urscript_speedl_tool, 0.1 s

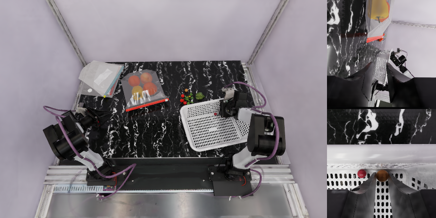R 337 920 520, -15 77 63, 98 1 22, 21. L -306 845 471, 62 24 75, 14 -97 19, 26. Camera 948, -1 86 51, 100 1 0

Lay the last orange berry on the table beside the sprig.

speedl(in_tool([0.132, -0.043, -0.227, 0.00, 0.00, 0.00]), a=5) # right
rq_move(211) # right
speedl(in_tool([0.000, 0.000, 0.000, 0.00, 0.00, 0.00]), a=5) # left
rq_move(179) # left
